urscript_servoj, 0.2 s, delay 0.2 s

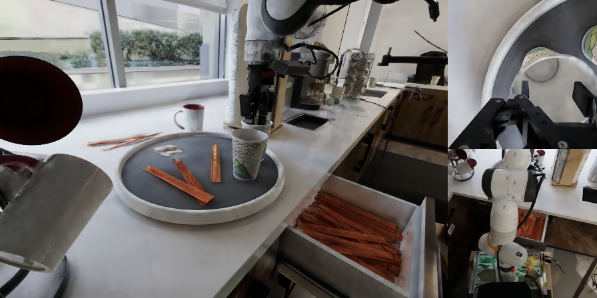R joints -23 18 14 -104 -3 121 5, 616 -105 324, -2 3 -100, 23 97 2, 54. Camera 430 458 515, 41 -81 -41, -88 -46 4
servoj([-0.4090, 0.3070, 0.2526, -1.8167, -0.0565, 2.1043, 0.0870])
rq_move(99)

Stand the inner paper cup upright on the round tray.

servoj([-0.4042, 0.3174, 0.2496, -1.8165, -0.0847, 2.1335, 0.1017])
rq_move(102)
